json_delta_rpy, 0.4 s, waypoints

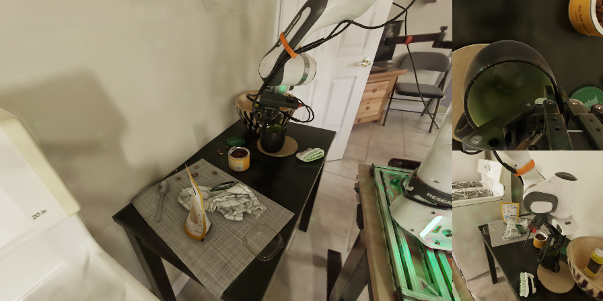R 512 -216 109, 19 7 -98, 92 33 20, 7. Camera 306 577 549, 36 -75 -55, -91 -40 -5

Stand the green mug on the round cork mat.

{"arm": {"position": {"x": -0.7, "y": 0.2, "z": 6.5}, "rotation": {"roll": 0.0, "pitch": -0.2, "yaw": 0.0}, "grip": 0.00}}
